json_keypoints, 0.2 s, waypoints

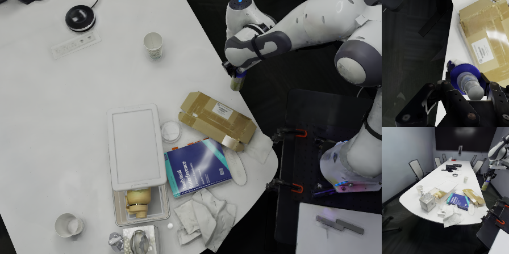R 396 -295 226, -14 16 -98, 75 66 0, 50. Camera 486 355 1483, 5 -31 -95, -99 -15 0
{"arm": {"points": [413.1, -314.0, 343.2, 370.1, -318.4, 225.9, 422.4, -271.8, 225.9]}}

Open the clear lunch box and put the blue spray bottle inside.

{"arm": {"points": [432.9, -274.3, 373.7, 405.0, -265.4, 256.3, 427.5, -245.5, 256.4]}}
